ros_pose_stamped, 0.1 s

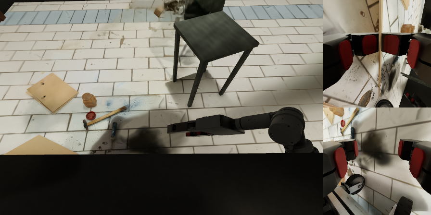R 427 -95 191, 21 61 -76, 8 -79 -61, 106. L 275 676 85, 75 -31 -59, 52 -28 81, 1. Base. Camera 136 -2 929, 51 0 -86, -1 -100 0
right_pose: {position: {x: 0.4268, y: -0.0949, z: 0.1908}, orientation: {x: -0.939, y: -0.002, z: -0.113, w: 0.326}}
right_gripper: {position: 0.1060}
left_pose: {position: {x: 0.2752, y: 0.6765, z: 0.0846}, orientation: {x: 0.755, y: 0.473, z: 0.262, w: 0.371}}
left_gripper: {position: 0.0012}
base: {forward: 0.0000, left: 0.0000, turn_left: 0.000}

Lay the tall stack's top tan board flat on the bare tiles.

right_pose: {position: {x: 0.4268, y: -0.0949, z: 0.1908}, orientation: {x: -0.939, y: -0.002, z: -0.113, w: 0.325}}
left_pose: {position: {x: 0.2748, y: 0.6770, z: 0.0829}, orientation: {x: 0.755, y: 0.473, z: 0.262, w: 0.371}}
left_gripper: {position: 0.0000}
